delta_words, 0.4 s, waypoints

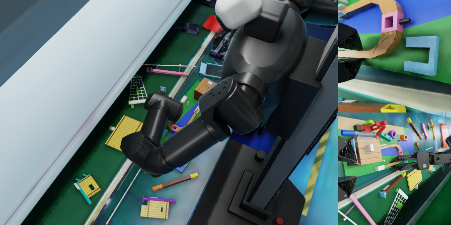R 216 1075 1070, -58 57 -58, -70 0 71, 22. L 27 1241 845, 26 86 44, -86 0 51, 12. Camera 1265, 0 83 56, 100 0 0

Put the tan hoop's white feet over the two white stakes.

R right 0 close 1 L right 1 up 33 near 15 tipnear 1 ccw 5 tipright 4 close 12
